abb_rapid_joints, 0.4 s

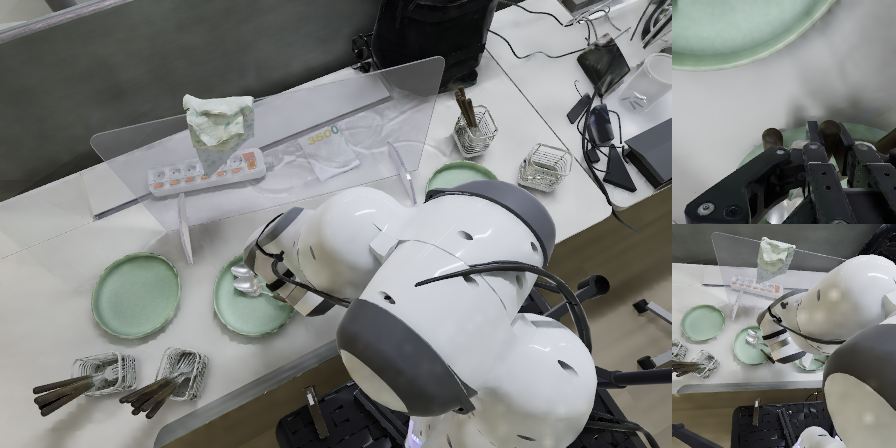R joints 8 18 14 -148 86 172 -127, 397 121 57, 13 26 -96, -88 48 1, 15. Camera 138 173 1039, 34 -17 -92, -45 -89 0
MoveAbsJ [8.0,18.2,13.7,-148.1,86.2,172.4,-126.6], vmax, fine, tool0;
g_MoveTo 15.2;

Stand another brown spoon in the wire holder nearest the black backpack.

MoveAbsJ [5.9,0.2,5.1,-160.1,49.5,164.5,-100.7], vmax, fine, tool0;
g_MoveTo 0.5;
